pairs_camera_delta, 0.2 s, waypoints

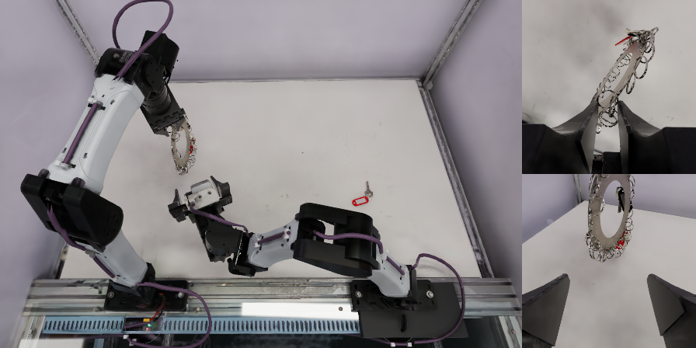R -164 30 780, -41 -84 36, 91 -36 20, 87. L -220 -112 758, -17 11 98, 86 -47 20, 22. Camera 848, -1 -49 -87

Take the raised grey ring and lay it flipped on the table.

R: position x=-28 y=-19 z=+10 rotation rx=-0.7 ry=+9.4 rz=+8.9 grip=+1 | L: grip=-22
